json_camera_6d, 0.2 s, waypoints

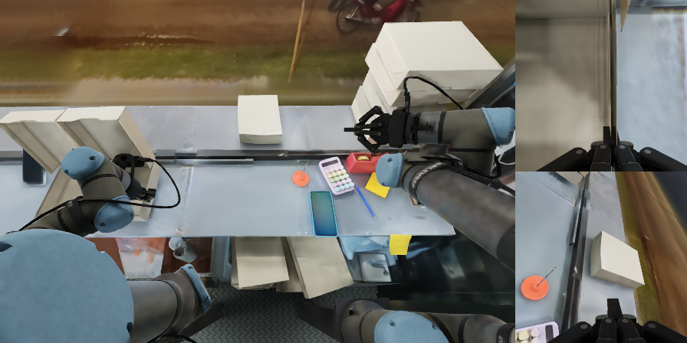R 274 -125 655, -70 -12 70, -1 -98 -18, 0. L -388 96 765, 1 36 93, 100 0 -1, 2. Camera 737, -1 -49 -87
{"right": {"position": [0.274, -0.125, 0.655], "rotation": [-0.710, 0.131, -0.692, -0.007, -0.984, -0.179], "gripper": 0.000}, "left": {"position": [-0.388, 0.096, 0.765], "rotation": [0.008, -0.932, 0.363, 1.000, 0.004, -0.011], "gripper": 0.002}}

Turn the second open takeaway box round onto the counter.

{"right": {"position": [0.274, -0.125, 0.655], "rotation": [-0.710, 0.131, -0.692, -0.007, -0.984, -0.179], "gripper": 0.000}, "left": {"position": [-0.393, 0.108, 0.785], "rotation": [-0.001, -0.931, 0.366, 1.000, -0.004, -0.008], "gripper": 0.000}}
